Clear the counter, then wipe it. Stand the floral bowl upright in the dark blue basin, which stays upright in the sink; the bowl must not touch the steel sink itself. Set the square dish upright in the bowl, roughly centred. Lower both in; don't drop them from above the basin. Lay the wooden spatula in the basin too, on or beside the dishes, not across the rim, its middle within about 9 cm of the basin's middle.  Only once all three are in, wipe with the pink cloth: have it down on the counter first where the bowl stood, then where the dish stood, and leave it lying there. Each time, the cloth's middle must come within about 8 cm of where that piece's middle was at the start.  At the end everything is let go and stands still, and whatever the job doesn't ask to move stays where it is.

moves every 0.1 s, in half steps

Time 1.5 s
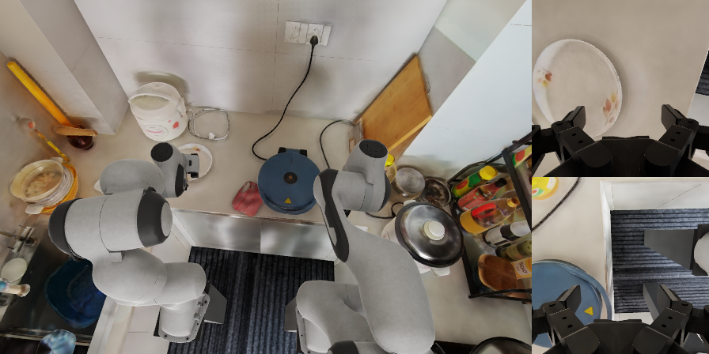C561 R570725351498600497488497401085e557638235 L422766402498596529507529405085e430632301

L488532509506498502500e494510541
L491518506e496506522
L496506502e500502507
hold
hold
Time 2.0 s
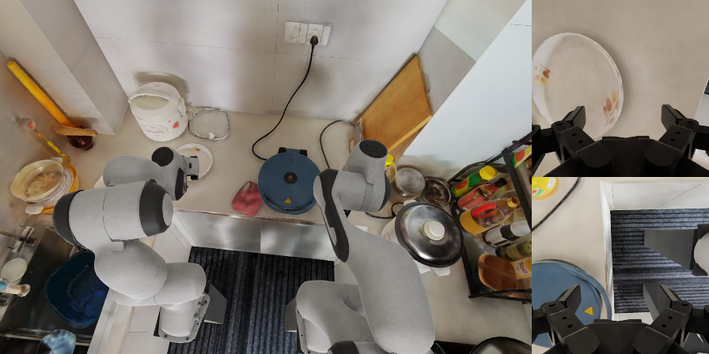C561 R570725351498600497488497401085e557638235 L420770403497595531508532405085e429633307

hold
hold
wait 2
L498528509501500498476
L497554518501500498476
L496572525500500500460
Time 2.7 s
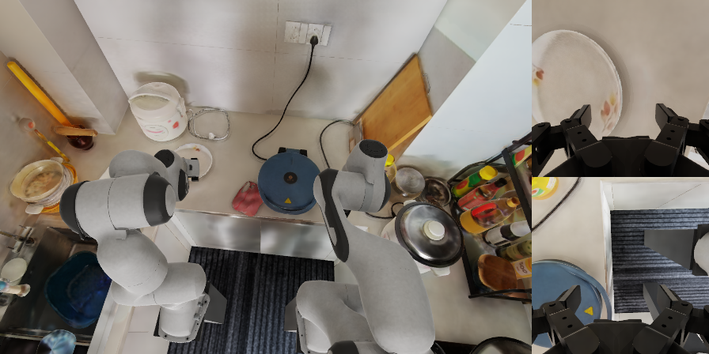C561 R570725351498600497488497401085e557638235 L419778405497595531508532405068e428636314

L497566528500500500465
L496552525500500500474
L498550519500500500483
L500528510502500501460
L501506506503500500462
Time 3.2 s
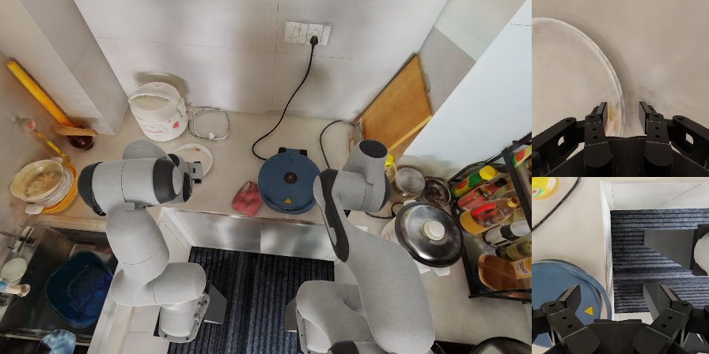C561 R570725351498600497488497401085e557638235 L419790409497595532508532406032e427644329

L500492500501500498463
L500496497498500499472
L501500498500500500481
L503500500500500500490
L501502496500500500492
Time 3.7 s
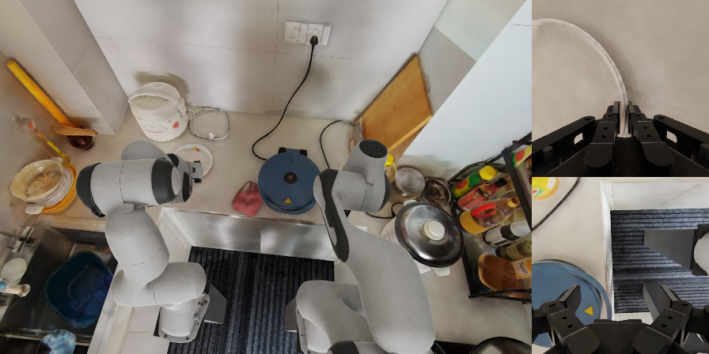C561 R570725351498600497488497401085e557638235 L419789409497595532508532406008e427643328

L500502497498500499492
L500502497498500499492
hold
hold
hold
hold
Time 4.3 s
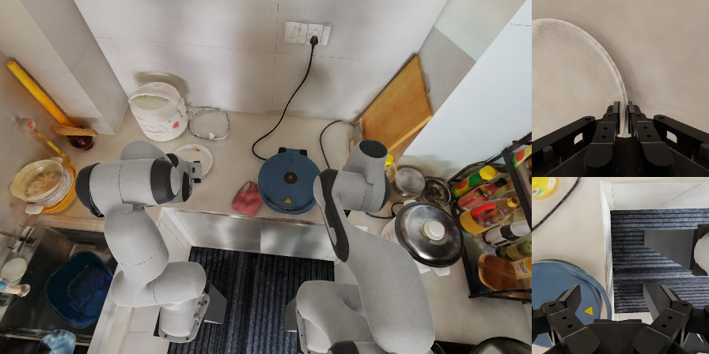C561 R570725351498600497488497401085e557638235 L419789409497595532508532406008e427643327

L501474498
L501446498
L497414498
L495404494502500501494
L482410484
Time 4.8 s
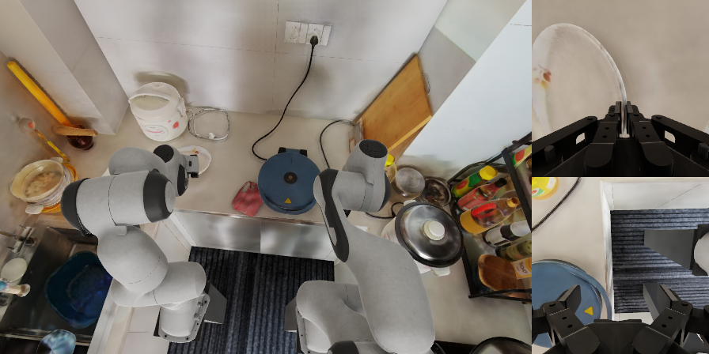C561 R570725351498600497488497401085e557638235 L418774407497595530509530405005e428636313

L475406486
L483444489503500500495
L496478502
L503502512
L500494513
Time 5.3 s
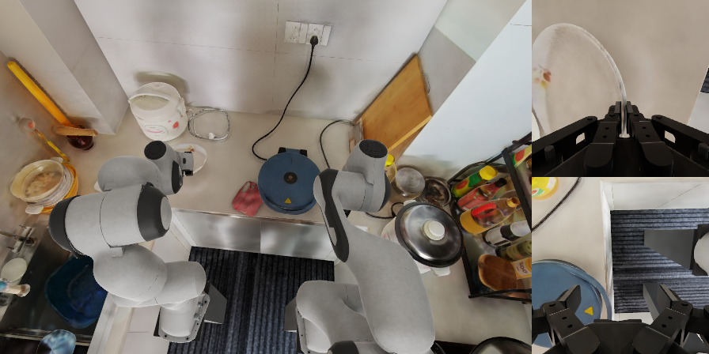C561 R570725351498600497488497401085e557638235 L416766404497595530509530405005e429632303

L498484513506500502495
L499492504
hold
hold
L499498504
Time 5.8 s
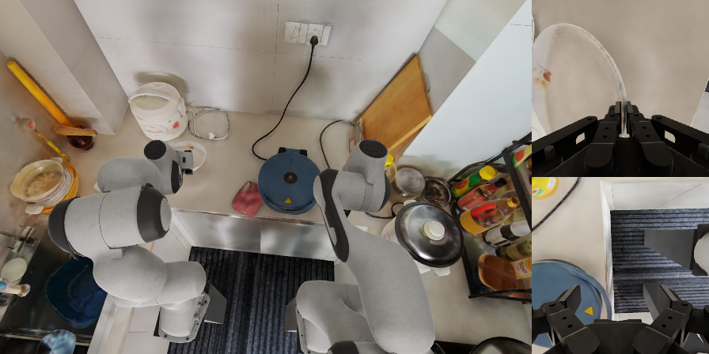C561 R570725351498600497488497401085e557638235 L415764405497595531509532406005e429632302

hold
hold
L477496487498496499495
L452492474497490498495
L436488459495488496495
L441486458495488496495
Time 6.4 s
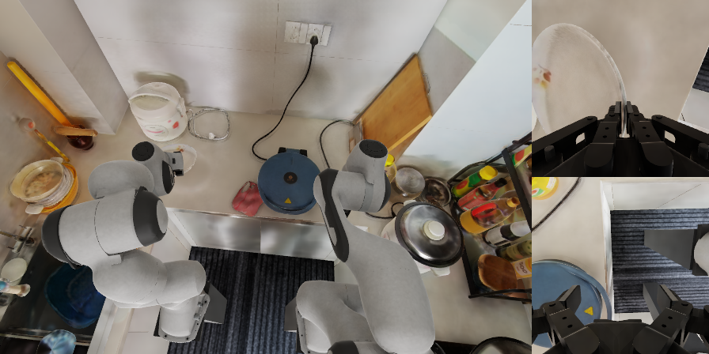C561 R570725351498600497488497401085e557638235 L407763401496595530515530406005e428632299

L450490460495488496495
L449492461495488496495
L447490457495488496495
L448490456495488496495
L451490455495488496495
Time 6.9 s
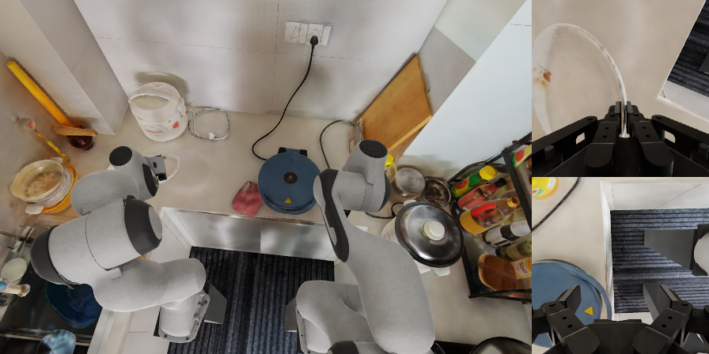C561 R570725351498600497488497401085e557638235 L391761389496597525529525408005e427631291

L452492454494488498495
L452490454494488498495
L453490452495486496495
L455492451495486496495
L456492449495488496495
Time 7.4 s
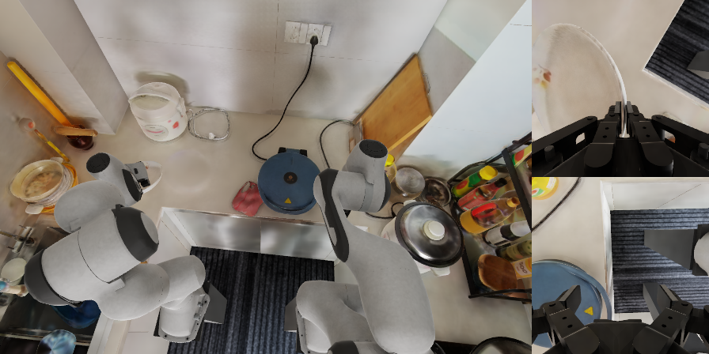C561 R570725351498600497488497401085e557638235 L378759377496598520542520411005e427630284

L458492450495488496495
L459492449495488496495
L458494446494488498495
L460494444495486496495
L462492444495486496495
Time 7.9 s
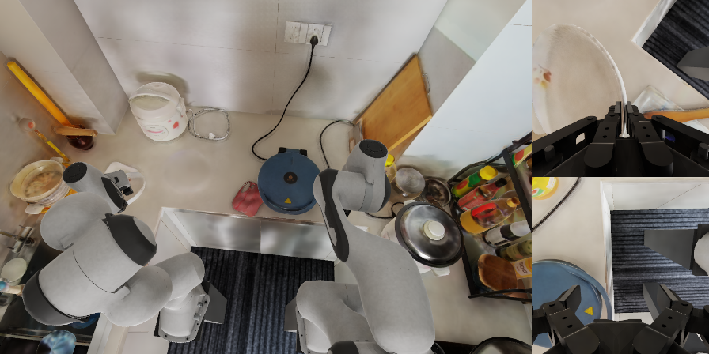C561 R570725351498600497488497401085e557638235 L367758365496599515552515416005e428630279

L465492443495488496495
L466494442494488498495
L466496442495486496495
L469496441495486496495
L470494440495488496495
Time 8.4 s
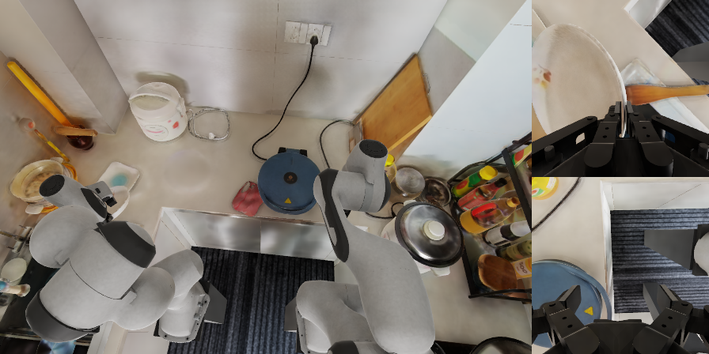C561 R570725351498600497488497401085e557638235 L357757348497599510564510424005e429631274

L472494438495488496495
L472494438495486496495
L473496439495488496495
L476496439495488496495
L477496437495488496495
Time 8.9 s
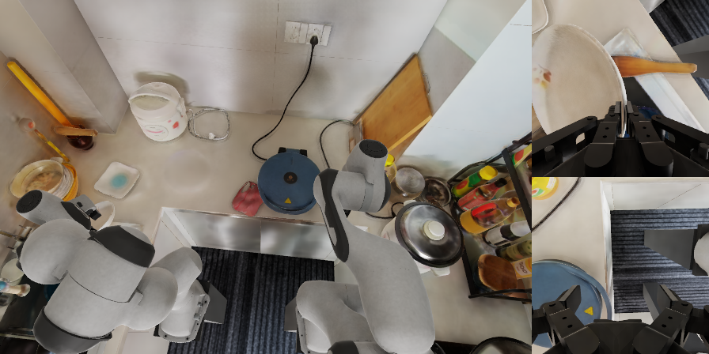C561 R570725351498600497488497401085e557638235 L349756332499600506573505432005e431631271

L477496435495488496495
L480496437495488496495
L483496437495488496495
L484496435495488496495
L482496434495488496495
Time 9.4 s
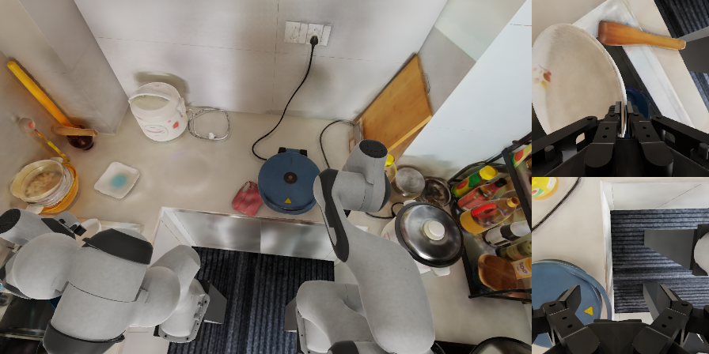C561 R570725351498600497488497401085e557638235 L343755315502600502581500442005e433631269

L484500435495488496495
L486502436495488496495
L486512436494486495495
L483522439494484495495
L483538449495490496495
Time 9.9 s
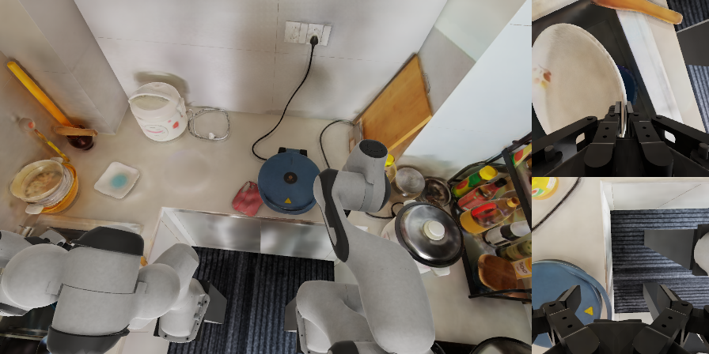C561 R570725351498600497488497401085e557638235 L339757299505600498588495453005e432631270

L483548459
L487558470
L489562479
L490566490
L491568496
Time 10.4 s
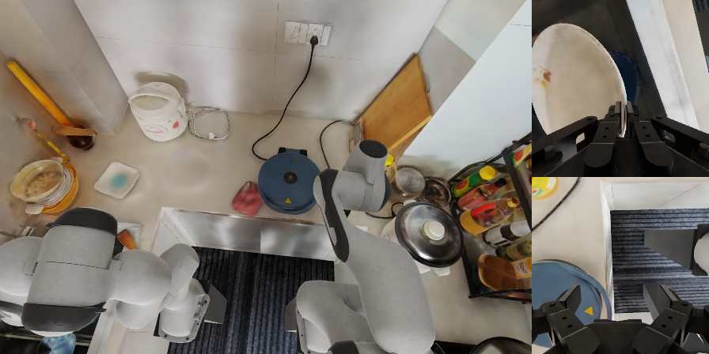C561 R570725351498600497488497401085e557638235 L335774291505600497588494454005e416632281

L491568496
L489566494
L489566494
L491566496
L491568496
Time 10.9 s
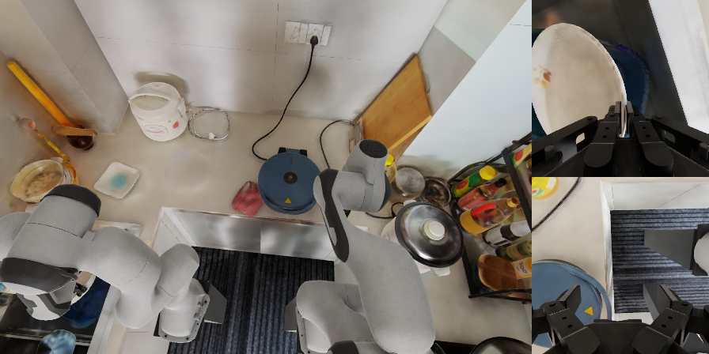C561 R570725351498600497488497401085e557638235 L333792289505600497588494454005e398638296

L488568493
L489566494
L491566496
L494566495
L494568495
